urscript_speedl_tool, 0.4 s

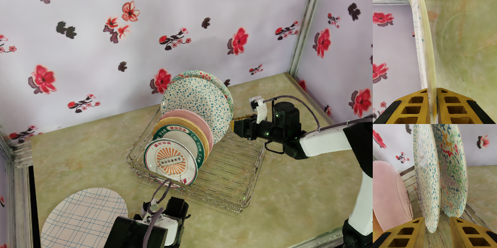R 160 813 761, -78 28 56, 63 35 69, 25. L -191 893 419, -86 42 28, 38 91 -19, 4. Camera 964, 0 73 68, 100 0 0

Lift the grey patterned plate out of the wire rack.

speedl(in_tool([-0.002, -0.003, 0.039, 0.00, 0.00, 0.00]), a=5) # right
rq_move(188) # right
speedl(in_tool([0.003, 0.056, 0.025, 0.03, -0.06, 0.00]), a=5) # left
rq_move(255) # left
